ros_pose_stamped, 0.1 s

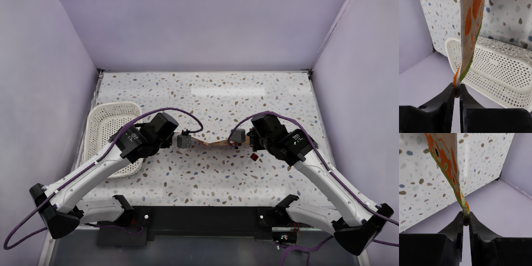R 252 -234 244, 62 -1 -78, 78 6 62, 9. L 255 189 257, 66 2 -75, -75 3 -66, 9. Camera -138 9 980, 47 1 -88, 0 -100 -1
right_pose: {position: {x: 0.2516, y: -0.2344, z: 0.2444}, orientation: {x: 0.650, y: 0.686, z: 0.223, w: 0.241}}
right_gripper: {position: 0.0086}
left_pose: {position: {x: 0.2551, y: 0.1893, z: 0.2568}, orientation: {x: -0.653, y: 0.671, z: -0.239, w: 0.258}}
left_gripper: {position: 0.0086}

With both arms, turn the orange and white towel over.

right_pose: {position: {x: 0.2602, y: -0.2383, z: 0.2702}, orientation: {x: 0.652, y: 0.656, z: 0.267, w: 0.271}}
right_gripper: {position: 0.0000}
left_pose: {position: {x: 0.2576, y: 0.1930, z: 0.2708}, orientation: {x: -0.654, y: 0.654, z: -0.265, w: 0.273}}
left_gripper: {position: 0.0000}
